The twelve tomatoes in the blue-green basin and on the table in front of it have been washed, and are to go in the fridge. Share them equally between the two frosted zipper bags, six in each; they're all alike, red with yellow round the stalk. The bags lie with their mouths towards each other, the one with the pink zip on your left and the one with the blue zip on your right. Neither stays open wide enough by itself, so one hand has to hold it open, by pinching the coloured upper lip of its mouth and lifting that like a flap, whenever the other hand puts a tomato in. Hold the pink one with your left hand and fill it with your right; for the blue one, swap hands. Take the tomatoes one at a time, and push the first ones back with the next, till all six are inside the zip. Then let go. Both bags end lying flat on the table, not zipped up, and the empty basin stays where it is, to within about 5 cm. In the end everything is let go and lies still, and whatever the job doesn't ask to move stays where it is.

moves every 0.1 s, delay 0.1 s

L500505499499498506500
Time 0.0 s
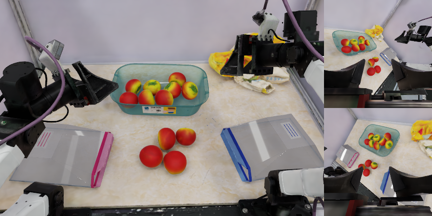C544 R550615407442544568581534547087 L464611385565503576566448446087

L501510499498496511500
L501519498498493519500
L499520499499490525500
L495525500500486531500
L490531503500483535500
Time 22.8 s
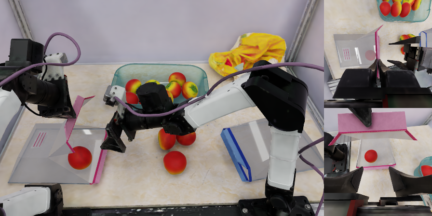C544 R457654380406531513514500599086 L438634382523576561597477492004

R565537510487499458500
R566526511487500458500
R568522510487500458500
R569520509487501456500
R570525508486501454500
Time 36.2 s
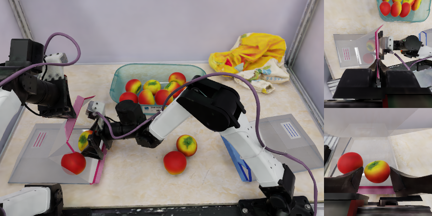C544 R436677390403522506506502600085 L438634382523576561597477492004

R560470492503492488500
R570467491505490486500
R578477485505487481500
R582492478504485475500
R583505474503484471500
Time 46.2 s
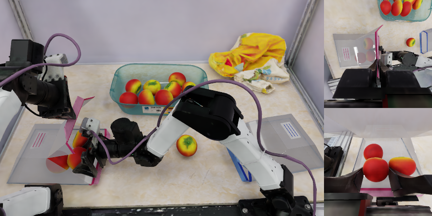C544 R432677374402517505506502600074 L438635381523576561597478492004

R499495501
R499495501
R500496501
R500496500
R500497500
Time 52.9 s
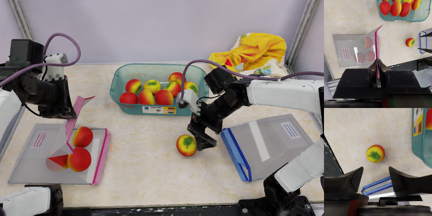C544 R528668388443581513523500597085 L438635382523576561597477492004

R486530501
R485534498
R486533498
R487531499
R489527500
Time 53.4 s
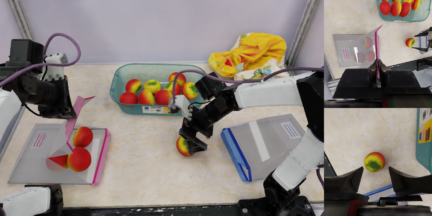C544 R522675390442581512522502598085 L438635382523576561597477492004

R492525500
R496521499501502497500
R499520498501502497500
R502516496500501497500
R505514496500501497500
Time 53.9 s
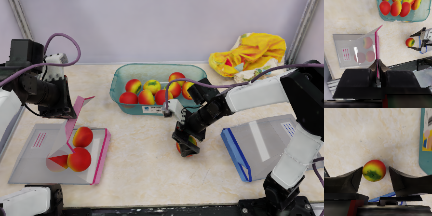C544 R517680391441580512522501598085 L438635382523576561597477491004

R506513495499501496500
R507513494499501496500
R507513494499501496500
R507513494499501496500
R506512494499501496500
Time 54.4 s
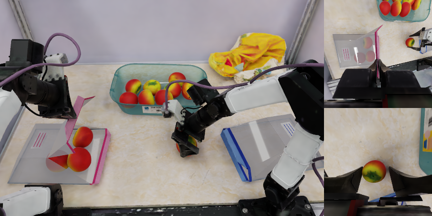C544 R516681392441580513522501598085 L438635382523576561597477491004

R504508496499501497500
R502503498500501499460
R501500500500501500460
R500500500500501500460
R500499500500500500460
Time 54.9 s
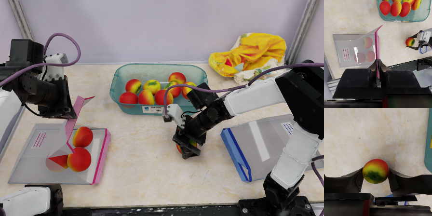C544 R518684390443581513523501597070 L438635382523576561597477491004

R500499500500500500460
R500499500500500500460
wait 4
R500492500500499502490
R500485500501499503490
R497469501502498508490
R494453503503497513490
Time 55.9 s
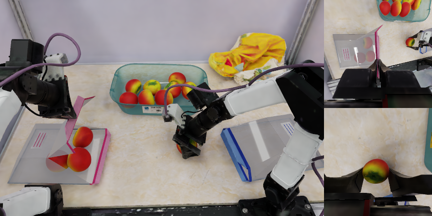C544 R518683390443581513523501597070 L438635382523576561597477491004

R475439506505496520490
R457430509506494524490
R438435509506493528490
R426442506505493530490
R419450502505492532490
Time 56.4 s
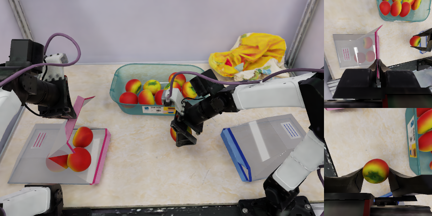C544 R510668391429569515521500598070 L438635382523576561597477491004

R415452504505492533490
R413452509507493534490
R411448512508494535490
R410450513509494535490
R410454512510494535490
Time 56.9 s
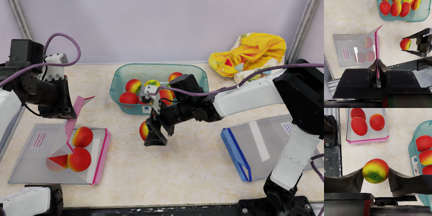C544 R484663388413548509513505599070 L438635382523576561597477491004

R416467512510495533490
R422478511510496531490
R433486512509497527490
R441490514509498523490
R446486515509500520490
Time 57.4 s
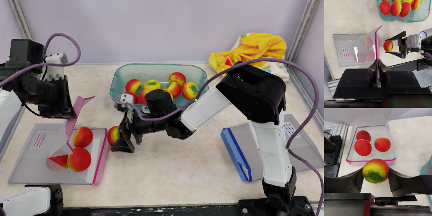C544 R459670388404529505507506600070 L438635382523576561597477491004

R449483515509501517490
R451479514508501515490
R453479513507501513490
R458478512507501511490
R462479511506501510490
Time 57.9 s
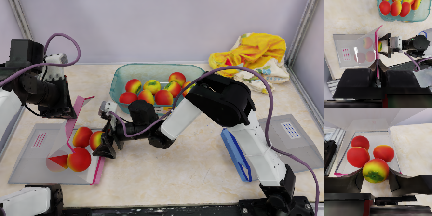C544 R445676389402521504505505600070 L438635382523576561597477491004

R467479510505501509490
R470481509504501508490
R479489506503501505490
R487497504502501503490
R492497503
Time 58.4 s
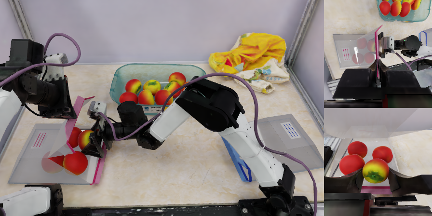C544 R435676390402517505506503600070 L438635382523576561597477491004

R492494502
R492490502502500503490
R492490503502500503490
R492490502502500503490
R492490503502500503490
R492490502502500503490
R494491502501500503490
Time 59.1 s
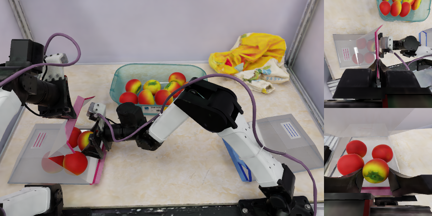C544 R435677390402518506506503600070 L438635382523576561597477491004

R496493501
R498495501
R499495501
R499496501
R499497501
R499497501
R500497501
R500498501
R500498501
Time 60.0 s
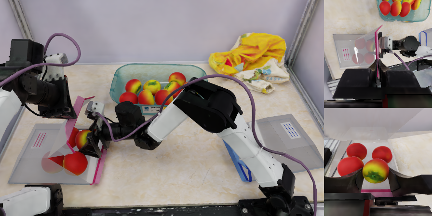C544 R433676391401516506506502600070 L438635382523576561597477491004

R500498501
hold
hold
hold
hold
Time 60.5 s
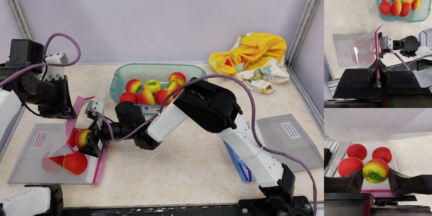C544 R433675391401515506506502600070 L438635382523576561597477491004

hold
R501501500500500500517
R501501500500500500517
R501501501500500500516
R501503500
R502505499
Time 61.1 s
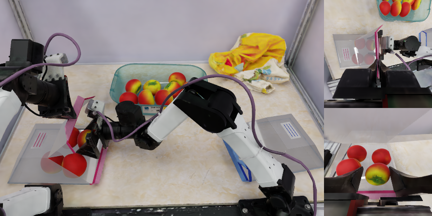C544 R433674391401513506507501600085 L438635382523576561597477491004

R502506499
R502506499
R509503499
R516500498
R529491497499500496500
R540480495499500495500
R549458502501500494500
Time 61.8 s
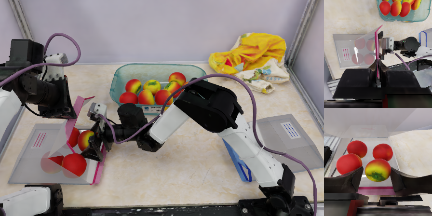C544 R437677389402517506507503600085 L438635382523576561597477491004

R553443511503501494500
R559447521503501491500
R564463526502501486500
R567483527499500480500
R569497526497500476500
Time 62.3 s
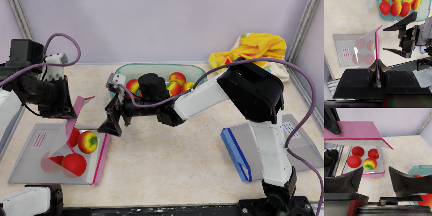C544 R454653399403520512512498599085 L438635382523576561597477491004

R568498525496499474500
R566488526497498475500
R565480527498498476500
R567479526498498476500
R568483523496498474500
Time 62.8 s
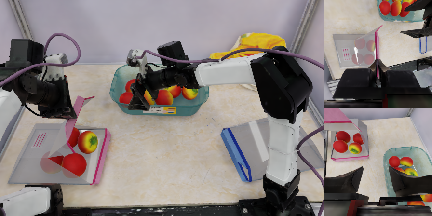C544 R476647417412544518518494598085 L438635382523576561597477491004

R569488521495498473500
R570495521494498473500
R572508522492499471500
R575522523490501470500
R576525523490501470500
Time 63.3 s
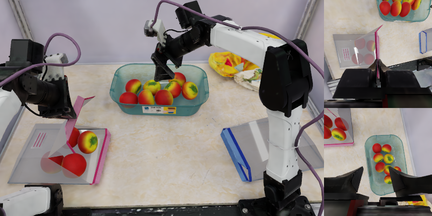C544 R495634433423559524519486597085 L438635382523576561597477491004

R574532520491501472500
R571538519492500473500
R561547513492500475500
R552552511493500476500
R542550507494499479500
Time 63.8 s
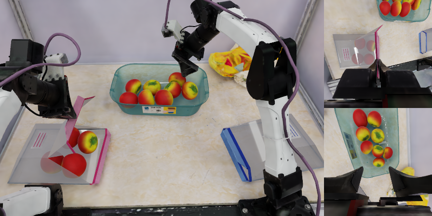C544 R521644450447581525521484596085 L438635382523576561597477491004

R536544507496500481500
R530536505497500484500
R526532503497500485500
R521525500497500489500
R516520498497499492500
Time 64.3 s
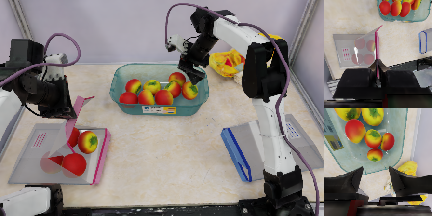C544 R529655454462589525519481596085 L438635382523576561597477491004

R512515496496499495500
R510513495496499496500
R509513494496499497500
R509513494496499497500
R508512494496499497500
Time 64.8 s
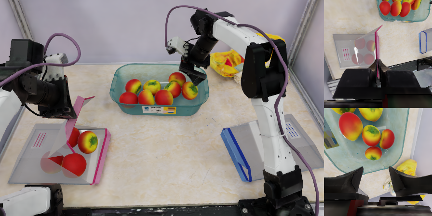C544 R531657455465590526518479596085 L438635382523576561597477491004

R506509494496500498500
R502506495497500499500
R501504495
R501502495
R500501496
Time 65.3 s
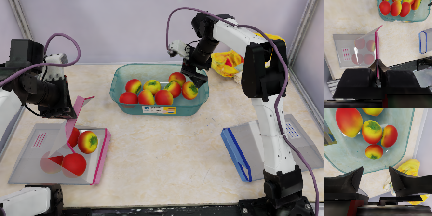C544 R533660455467591524518481597085 L438635382523576561597477491004

R500500497
R500500498
hold
hold
hold
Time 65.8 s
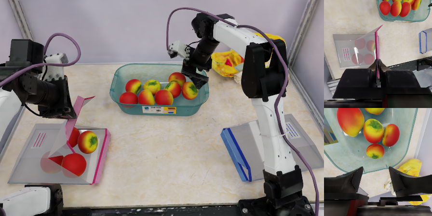C544 R533660454468592522517482597085 L438635382523576561597477491004

hold
R496507501
R494515502500500500500
R491525505500501499500
R488529511
R486531515
R484530514503501501500
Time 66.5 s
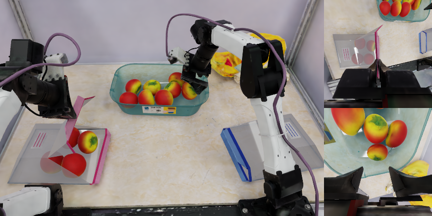C544 R533668453470593519518486597085 L438635382523576561597477491004

R483525514504501501500
R483520514504501501500
R484516513504501501500
R485514512504501501500
R486510511505501502500
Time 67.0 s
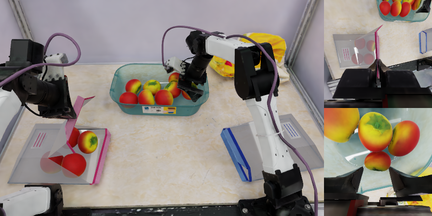C544 R531678455470594518518487598085 L438635382523576561597477491004

R487506511505500502500
R489502509505500501500
R490500508504500501500
R490499507504500501500
R490499506503500501500
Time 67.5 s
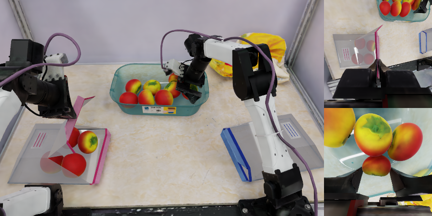C544 R530681456470593519518486597085 L438635382523576561597477491004

R490499506503500501500
R491499505503500501500
R491498505503500501500
R494496505503501501500
R497496504502501501460
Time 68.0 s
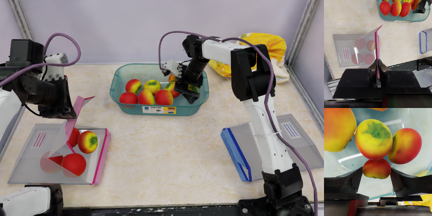C544 R527682457469593520518485597085 L438635382523576561597477491004

R500497503501501500460
R501497502501501500460
R501497502501500500460
R501497502501500500460
R501497502501500500460
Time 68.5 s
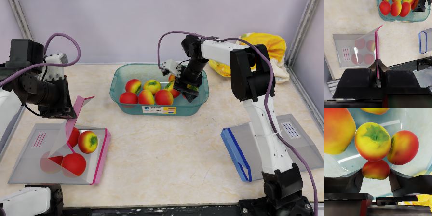C544 R527682457469593521518484597073 L438635382523576561597477491004

R501497501
R501497502
R501497501
R501497501
R501497501
R501498501
R500497501
R500498501
R500498501
R500498501
R500498501
R500498501
R500498501
R500498501
R500498501
R500498501
R500498501
R500498501
R500498501
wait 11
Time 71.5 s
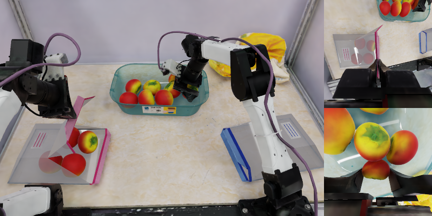C544 R527682458469593522519483597073 L438635382523576561597477491004

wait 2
R498492499499500501490
R497485498500500502490
R494471495499499506490
R493461490498498509490
R489443485498497514490
R483427483499496518490
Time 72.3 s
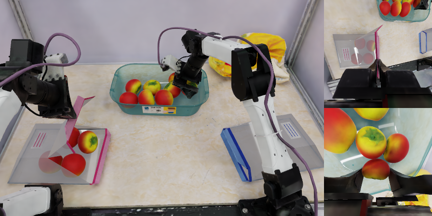C544 R525676458466591522518483597073 L438635382523576561597477491004

R482418479499496521490
R481418476497495523490
R476431463495495524490
R469444451493495525490
R462460438492494526490
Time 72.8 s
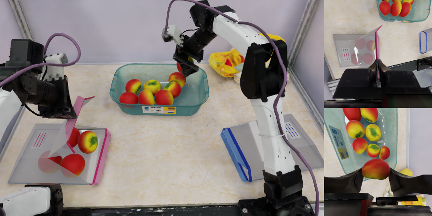C544 R520647454445580525518482597073 L438635382523576561597477491004

R456470434493494528490
R446479434495493530490
R440483437497492531490
R439488440499492532490
R441489442500493532490
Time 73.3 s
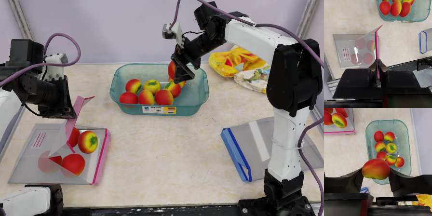C544 R510637431426565518517493598073 L438635382523576561597477491004

R442491443500494531490
R442489444501494531490
R442491445501494530490
R443493445501494529490
R444498447501495527490
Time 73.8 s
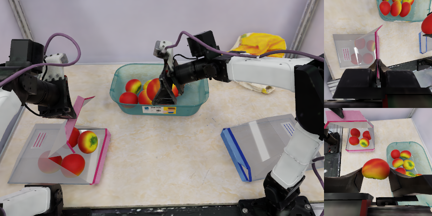C544 R493637407409540512512499599073 L438635382523576561597477491004

R445501450501497525490
R446508457502500522490
R446513462502502520490
R447527472502503515490
R449540478501504510490
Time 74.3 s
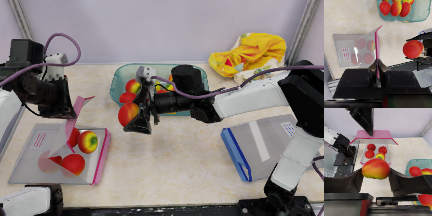C544 R471642382401515501502501600073 L438635382523576561597477491004

R452542489501505508490
R454540496502506508490
R455534501503506509490
R453525504504505510490
R455517503504504511490
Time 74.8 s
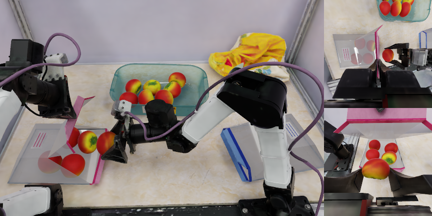C544 R454663375401515502503503600073 L438635382523576561597477491004

R457516501503503510490
R461513500502503508490
R463513500501502506490
R467509500501502505490
R469508501500502504490
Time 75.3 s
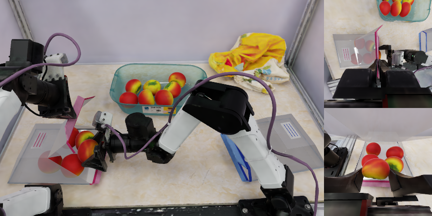C544 R439670376400509503503500600073 L438635382523576561597477491004

R475511501499503502490
R480515499
R489524496498502497490
R496532493497501495490
R500533492496501494490
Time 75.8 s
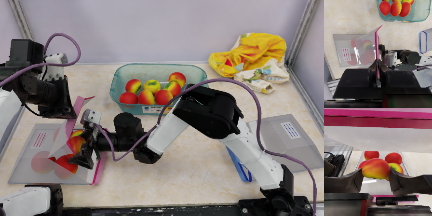C544 R430668377400504505505499600073 L438635382523576561597477491004

R501532492496501494490
R502531492496501494490
R502531492496501494490
R502531492496501494490
R502531492496501494490
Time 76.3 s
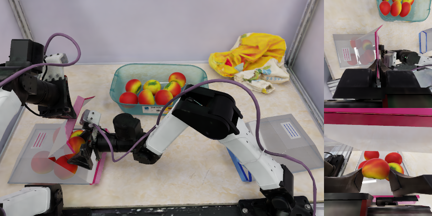C544 R430668377400504506505499600073 L438635382523576561597477491004

R502530492497500494490
R503529494497500494490
R505528495497499493490
R506527496497499492490
R506526497497500492490
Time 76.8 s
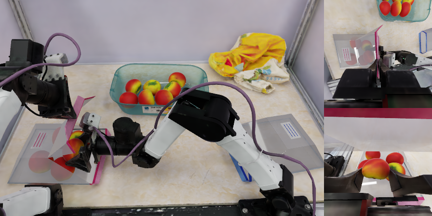C544 R429669376400501506506499600073 L438635382523576561597477491004

R506524499497500492490
R506524499497500492490
R506523499498500492514
R506522499498500492514
R506522499498500492513
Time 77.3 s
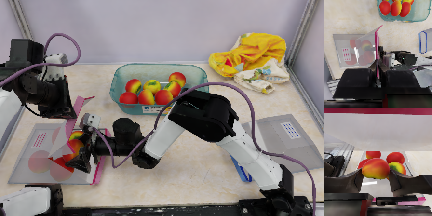C544 R428670376400501506506500600073 L438635382523576561597477491004

R507522501498500492500
R507519504498501493500
R508517506498502494500
R507517507498502494500
R515514507498502494500
